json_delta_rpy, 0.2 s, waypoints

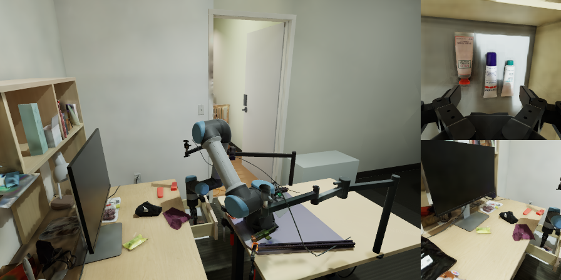R 285 -364 -160, 0 20 -98, 0 98 20, 82. Camera 556 931 813, -27 -91 -30, -96 29 0

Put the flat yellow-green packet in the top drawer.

{"arm": {"grip": 1.00}}
